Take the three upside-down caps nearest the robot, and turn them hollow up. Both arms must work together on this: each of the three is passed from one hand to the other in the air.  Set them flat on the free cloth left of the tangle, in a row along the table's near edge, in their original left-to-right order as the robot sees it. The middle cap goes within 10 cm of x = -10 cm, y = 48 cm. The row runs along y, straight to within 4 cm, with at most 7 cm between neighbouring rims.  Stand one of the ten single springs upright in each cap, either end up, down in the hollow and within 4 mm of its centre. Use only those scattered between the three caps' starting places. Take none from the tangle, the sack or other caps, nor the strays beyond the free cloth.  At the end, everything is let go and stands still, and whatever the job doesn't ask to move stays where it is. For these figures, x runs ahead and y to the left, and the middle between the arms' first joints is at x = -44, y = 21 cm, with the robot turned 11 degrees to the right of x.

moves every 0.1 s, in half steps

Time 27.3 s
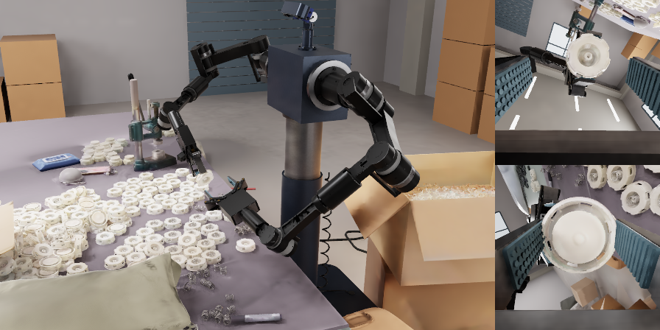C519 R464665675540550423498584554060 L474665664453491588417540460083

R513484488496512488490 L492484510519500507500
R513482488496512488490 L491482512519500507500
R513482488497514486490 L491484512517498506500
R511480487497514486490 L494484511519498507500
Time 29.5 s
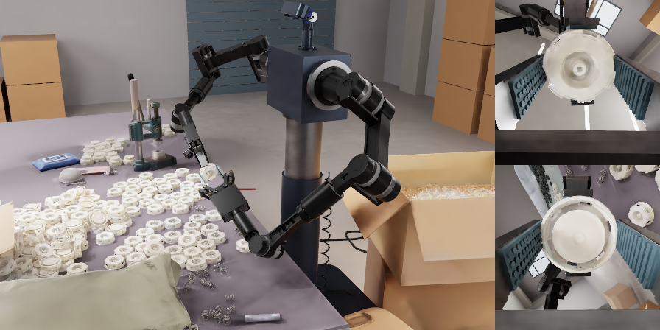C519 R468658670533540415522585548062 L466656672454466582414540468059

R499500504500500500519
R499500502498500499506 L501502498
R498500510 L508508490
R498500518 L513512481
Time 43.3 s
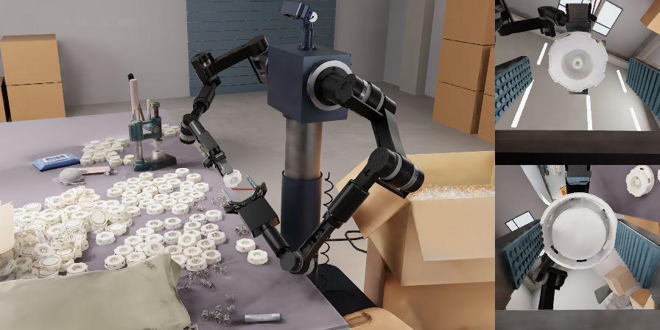C519 R489658656546535418522585548060 L489659654454466582414540468083

hold
hold
L495494509
L489490517
L488490521500500500496
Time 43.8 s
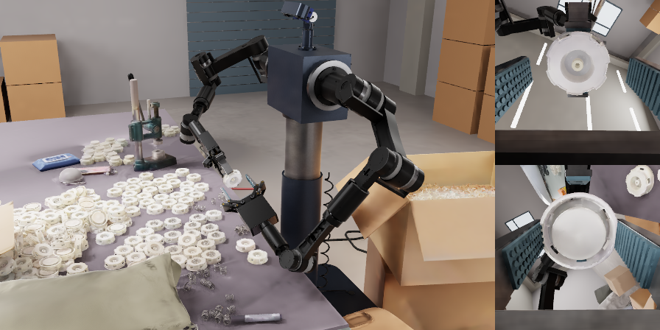C519 R489658656546535418522585548060 L488658656454466582414540468083

L488490521500500500495
L493494514500500500466
L497496508500500500469
L499498502500500500481
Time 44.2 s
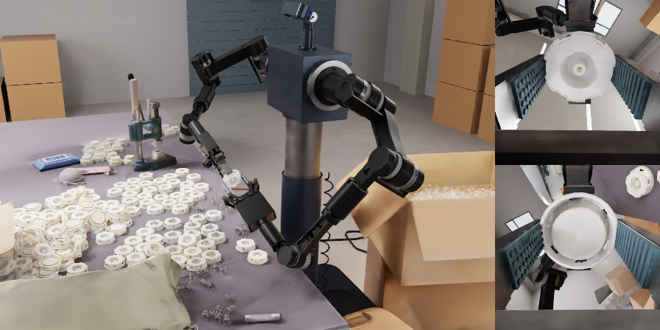C519 R488658656546535418522585548060 L487657658454466582414540468058

L500500500500500500492
R499500502500500500522 L500500500500500500491
R499498502500500500522 L500500500500500500491
R499498502500500500519 L501500498
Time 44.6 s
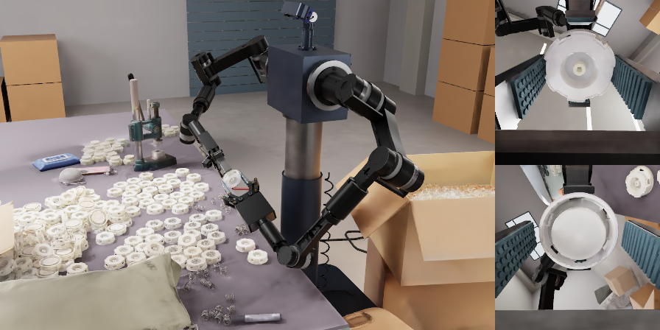C519 R488658656546535418522585548077 L487657658454466582414540468058

R497500501500500500507 L501502496
R492496510 L506506489
R486494520 L511510481
R482494521 L511512481
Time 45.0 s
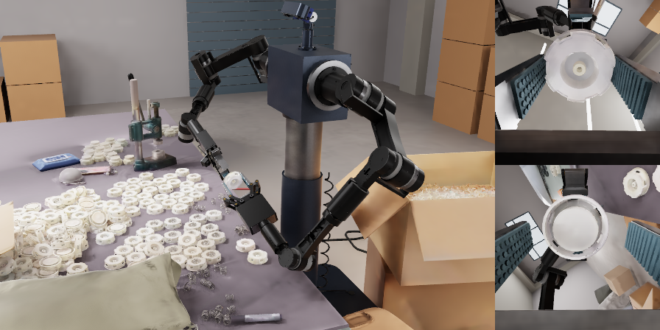C519 R486658659546535418522585548079 L488658656454466582414540468058

R482494519 L511514481492502497490
R480496520 L511516481484502492490
R480498518502502501500 L509514480482500491490
R480498518 L512514479481502493490
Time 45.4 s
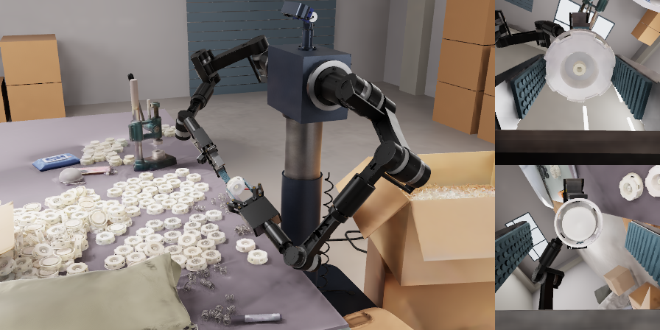C519 R483657663546535418522585549079 L490661652453475585416540465058

R479496518501500503500 L512516479481502493490
R479498518 L511516481481502493490
R479498518502502501500 L511516481481502493490
R479498518 L512516479481500493490
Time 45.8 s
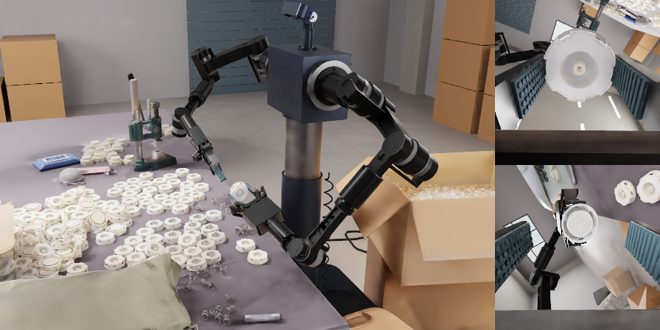C519 R478657667545537418521584550079 L493665648454492588417540460058

R481498516504500501500 L511516481482500491490
R479498518 L511516481482502491490
R477498517 L512518479481502493490
R479498516502502501500 L511518481481502493490
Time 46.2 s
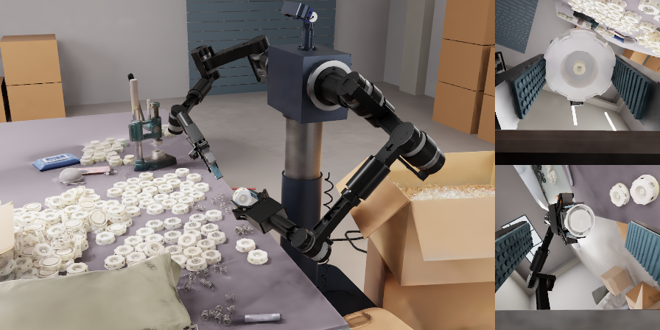C519 R475656670545538419521583551079 L495669644455507589419539456058

R479498516 L511516481481502493490
R474500518501500503500 L511516481481502493490
R479500518 L509516480483500494490
R479498516502502501500 L509518480481500493490
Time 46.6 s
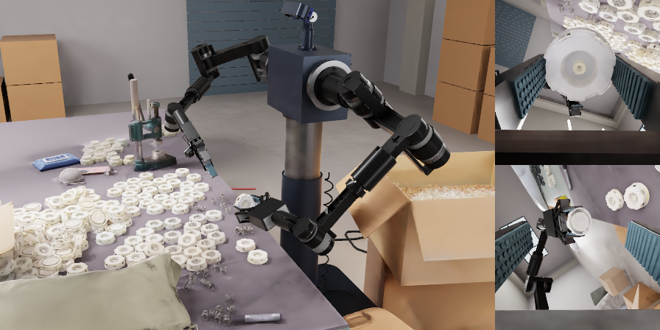C519 R470656674544540419520583552079 L498673640456522587421537451058

R479498516 L511518481482502491490
R479498516502500501500 L511516481482502491490
R479500518504500501500 L511518481481502493490
R477498517 L511518481481502493490
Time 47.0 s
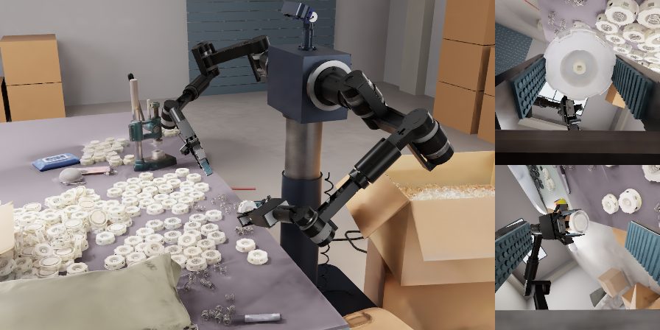C519 R466656677544542420520582553079 L500677636460537584422535448058

R477498515 L511516483481502493490
R479500516501502503500 L511516481481502493490
R479500518 L511518481481500493490
R475500516502500501500 L509518482483500494490
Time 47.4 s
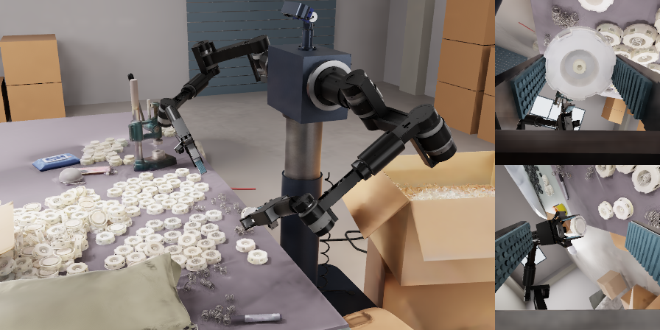C519 R461656681542543420520582554079 L503680632463550578424532444058

R479498516504500501500 L511518481481502493490
R479496516 L511518481481502493490
R479498516 L509516482483502494490
R479500516502502501500 L511518483481502493490
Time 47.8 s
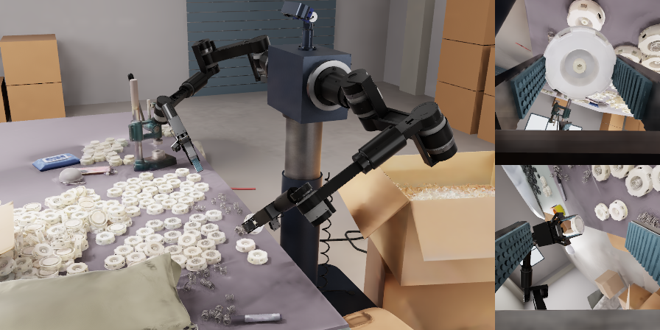C519 R457656684542544421519581556079 L505684628467562571425528441058

R477498517 L511520481479502492490
R477498515 L511518481481502493490
R479498516502500501500 L511516483483502494490
R479498518 L511518481482502491490
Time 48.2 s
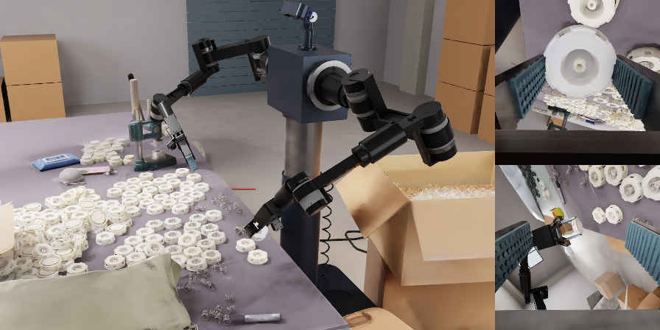C519 R453655687542546421519580556079 L507688625471572563425524438058

R479498516502500501500 L509518482482502491490
R479498516504500501500 L509518482481502493490
R477498515 L511520483481502493490
R479498516 L511518483483502494490
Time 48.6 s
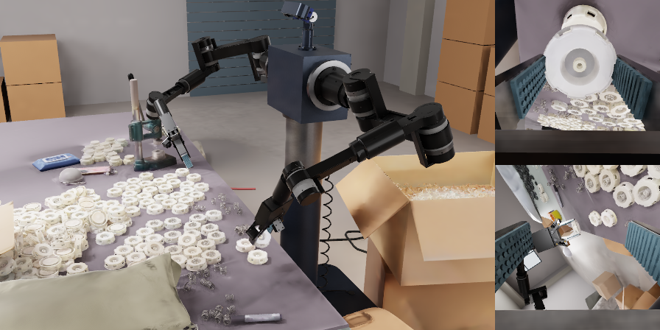C519 R448655691541547422518579558079 L510693620477583551426520435058

R481498516502502501500 L511518483481502493490
R479498518 L511520483479502492490
R479496516501500503500 L511520483481504493490
R479496516 L508518484483504494490
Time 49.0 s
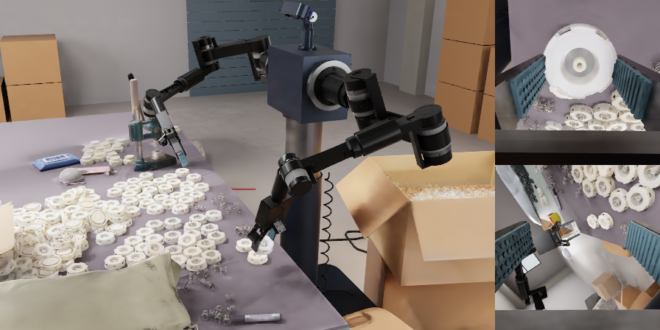C519 R444655694540549422518579559079 L512697616483590539426514434058

R479496518502502501500 L508520484481502493490
R479498516 L510520484482502491490
R482498515502500501500 L509518486484502492490
R482496515 L507518488485502494490
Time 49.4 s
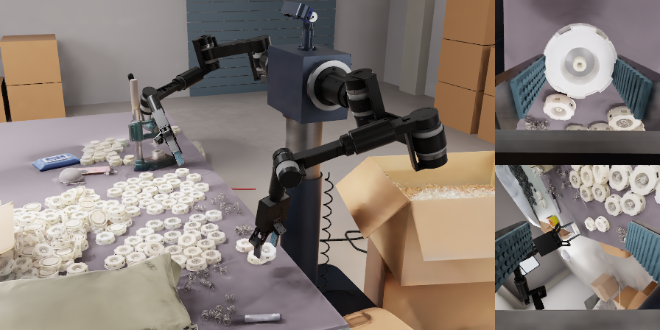C519 R439655698539550423518578560079 L514701613488596527427510433058

R484496513501500503500 L506516489487502495490
R488496510 L507514492487502495490
R488496510 L507512494489502496490
R488496510 L505512493491502497490
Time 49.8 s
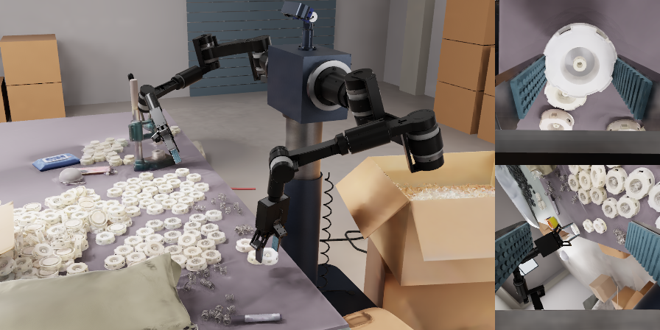C519 R437654700539551423517578560079 L515704611492598518426506433058

R490496509502500501500 L503512492491502497490
R493496508 L504510495491502497490
R493496508 L504510495493500495490
R493498508 L504508495493500495490
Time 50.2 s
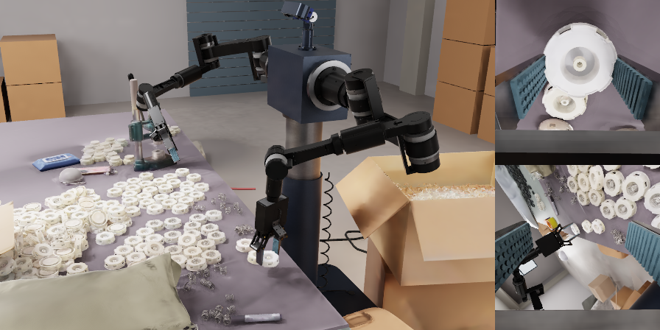C519 R435654702539552424517577561079 L516706610495599512426505433058

R493498506 L503506497494502498490
R494498504 L501506498496502499490
R496496505502502501500 L501506498494500498490
R496496505 L503506499
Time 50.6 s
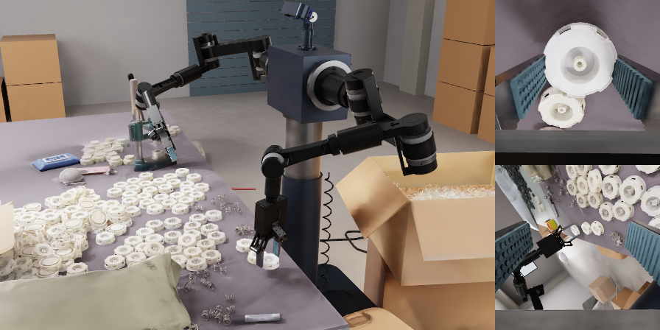C519 R433653703538552424517577561079 L516707609496600508426503433058

R494496504 L503506497496500499490
R496498505 L501506498494500498490
R498498506 L501506498
R499496504 L503506499498500499490
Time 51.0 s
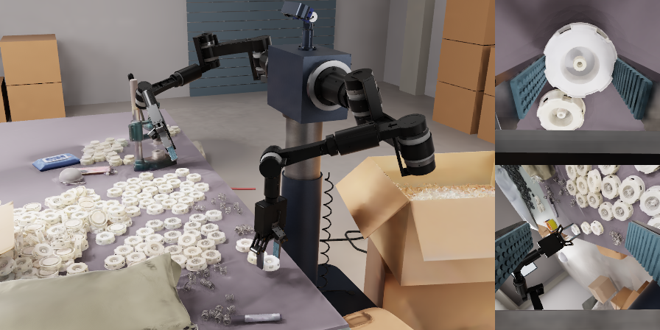C519 R433653704538552424517577562079 L516708609497600506426502433058

R497496503 L503504499497500497490
R497498503 L501504498
R497498503 L499504502496502499490
R496498505 L501506498
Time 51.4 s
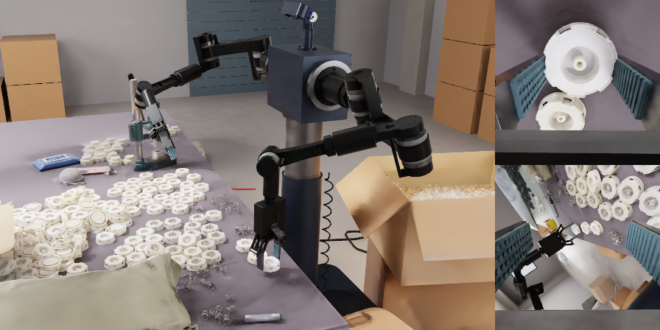C519 R432653704538553424517577562079 L516709609499600503425501434058

R496498505 L503504499496500499490
R497496503 L503504499
R497496503 L501504498496500499490
R497498503 L501504498
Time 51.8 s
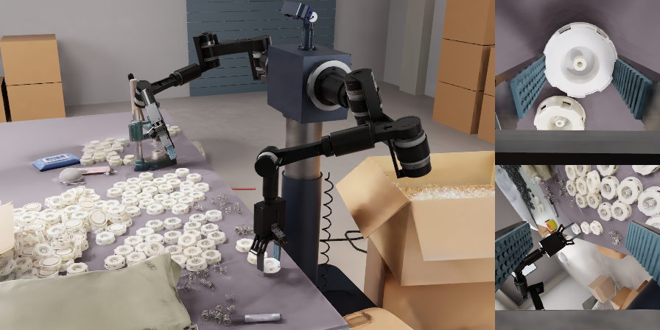C519 R432652705538553424517577562079 L517710608500600501425500434058

hold
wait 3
L500502500
L500504500
L500506500
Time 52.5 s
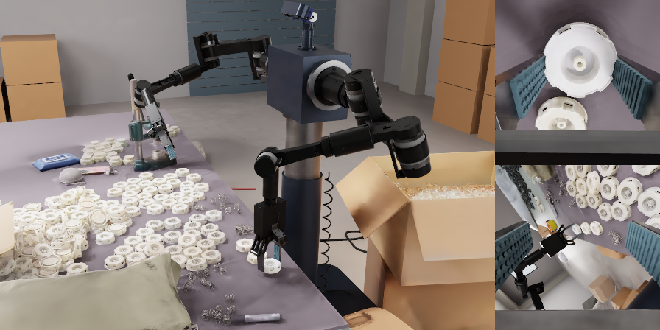C519 R431652705538553424517577562079 L517711608500600501425500434058

L500508500
L500502500500500500523
L500498500500500500523
L500496500500500500519
